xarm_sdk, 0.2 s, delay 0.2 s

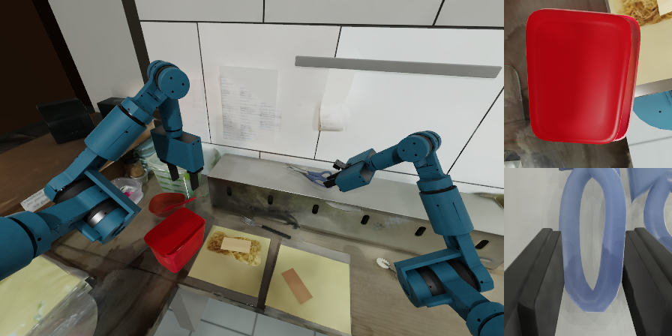R 646 -269 214, 44 48 -76, 80 -59 9, 23. L 563 200 281, 1 1 -100, -51 -86 -1, 72. Base. Camera 58 1 689, 81 0 -58, 0 -100 1
right.set_servo_cartesian([645.8, -268.7, 214.0, 173.1, -39.9, 57.9])
right.set_gripper_position(269)
left.set_servo_cartesian([562.8, 200.1, 280.5, -179.4, -0.2, -30.7])
left.set_gripper_position(849)
base.move(0.0, 0.0, 0.0)

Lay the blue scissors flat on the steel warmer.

right.set_servo_cartesian([645.8, -270.1, 199.5, 173.0, -39.8, 58.0])
right.set_gripper_position(0)
left.set_servo_cartesian([562.9, 200.2, 280.5, -179.4, -0.2, -30.6])
left.set_gripper_position(847)
